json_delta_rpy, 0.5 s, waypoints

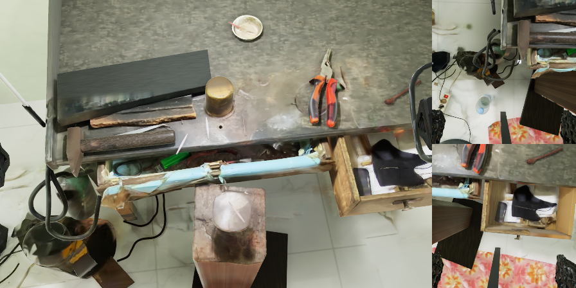R 276 -320 272, 39 3 -92, 8 -100 0, 84. L 290 348 270, 43 -3 -90, 0 -100 4, 89. Camera 25 30 836, 41 -3 -91, -11 -99 -1

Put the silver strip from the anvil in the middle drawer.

{"right": {"position": {"x": -8.2, "y": 78.5, "z": -48.3}, "rotation": {"roll": -1.7, "pitch": 4.8, "yaw": 3.2}, "grip": 0.70}, "left": {"position": {"x": 29.2, "y": -15.9, "z": -46.0}, "rotation": {"roll": 1.0, "pitch": -4.9, "yaw": 0.7}, "grip": 0.80}}
